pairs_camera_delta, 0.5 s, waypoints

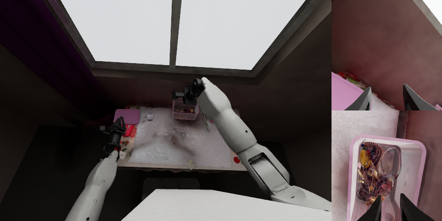R 116 -55 828, -23 29 93, -5 -96 29, 20. L -268 51 792, 7 -89 45, 71 -27 -65, 34. Base. Head 0 62. Camera 878, 1 -46 -89

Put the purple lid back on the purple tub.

R: position x=+26 y=+6 z=-5 rotation rx=+3.6 ry=-2.1 rz=-1.0 grip=+1 | L: position x=-38 y=+11 z=+6 rotation rx=-3.3 ry=+14.7 rz=-1.7 grip=+2 | base forward=+0 left=+0 turn_left=+0.0 | head pan=+0.0 tilt=-0.1
